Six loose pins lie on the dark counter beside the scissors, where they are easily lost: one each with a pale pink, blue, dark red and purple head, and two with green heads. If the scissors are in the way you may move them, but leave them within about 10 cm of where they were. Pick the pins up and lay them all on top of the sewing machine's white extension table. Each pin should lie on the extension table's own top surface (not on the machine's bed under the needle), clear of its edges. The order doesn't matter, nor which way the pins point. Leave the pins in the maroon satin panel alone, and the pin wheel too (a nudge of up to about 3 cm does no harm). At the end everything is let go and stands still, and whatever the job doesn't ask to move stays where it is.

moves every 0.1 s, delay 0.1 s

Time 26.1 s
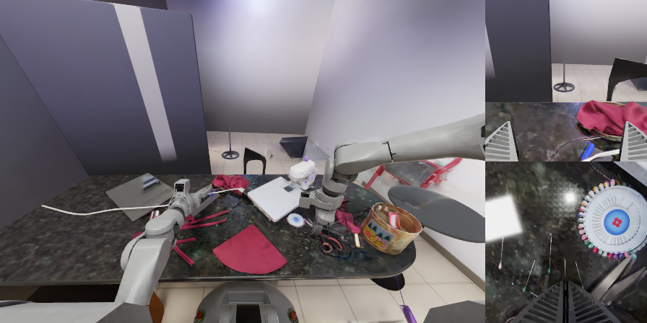C530 R577654353500600500536500593002e618527299 L443621397501530595600499499119e435605232 E500530

hold
R500495500500500500508
R500488500
R501478506
R502472511
R503481510
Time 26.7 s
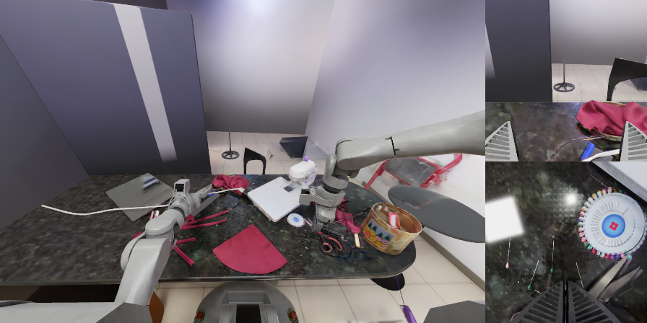C530 R576648353499600499535501593002e618525299 L443621397501530595600499499119e435605232 E500530

R505492508
R505497504
R504498503
R504498503
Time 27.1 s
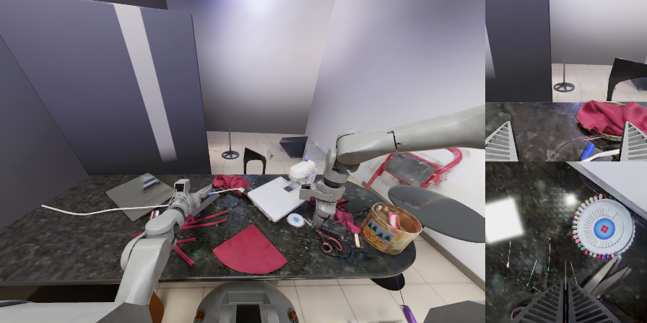C530 R576645355499600499536501593002e618523299 L443621397501530595600499499119e435605232 E500530

R504499503
R503499502
R502500501
hold
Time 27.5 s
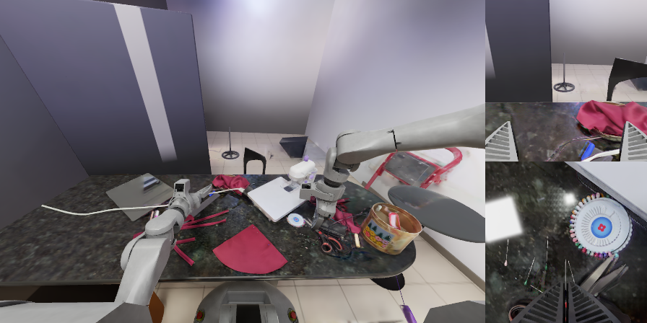C530 R576645356500600500536500593002e618522299 L443621397501530595600499499119e435605232 E500530

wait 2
R498495502
R495489503
R481479510
R468472515
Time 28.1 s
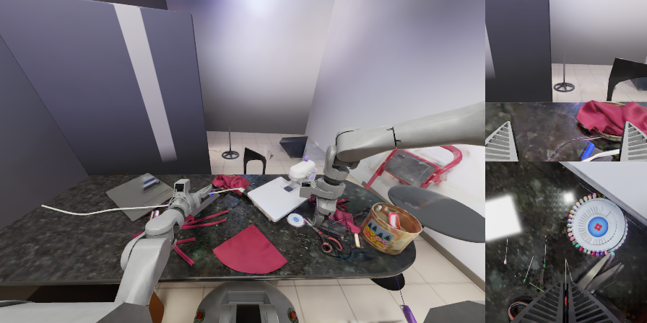C530 R575642357501600500536500593002e616521301 L443621397501530595600499499119e435605232 E500530

R458474521
R453479523
R449488523
R447494523e452494534
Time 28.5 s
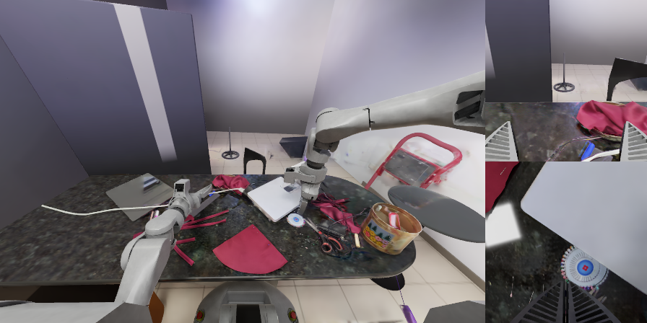C530 R559631366500600501536499593002e606517311 L443621397501530595600499499119e435605232 E500530

R450505520e451499530
R453511522
R467515513
R479517503
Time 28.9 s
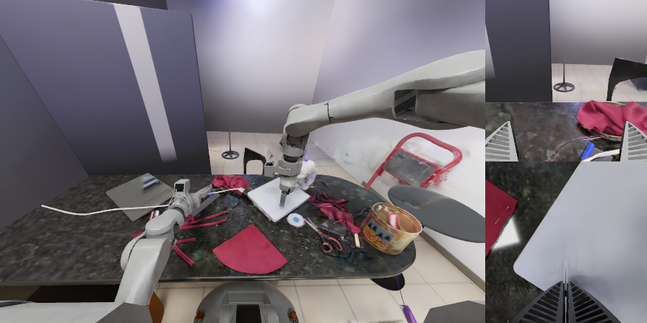C530 R542632375501600501536499593002e590517321 L443621397501530595600499499119e435605232 E500530

R489512498
R492506498e495500503
R494503499e496498502
R495500502
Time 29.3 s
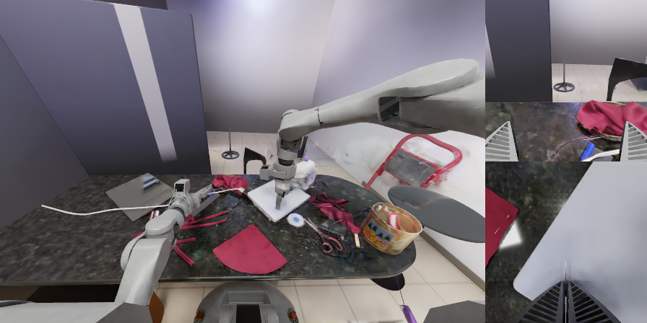C530 R540636375501600500536500593002e586520323 L443621397501530595600499499119e435605232 E500530

R496500501
R496500500
R497500500
R498500500
